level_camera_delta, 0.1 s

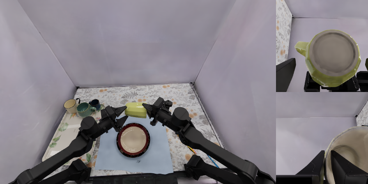R 24 482 325, -79 0 61, 1 100 0, 6. L -75 523 310, 79 -1 61, -1 -100 1, 86. Camera 797, -1 75 66, 100 2 0

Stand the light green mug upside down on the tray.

R500500500500500500494 L504500504500499500499
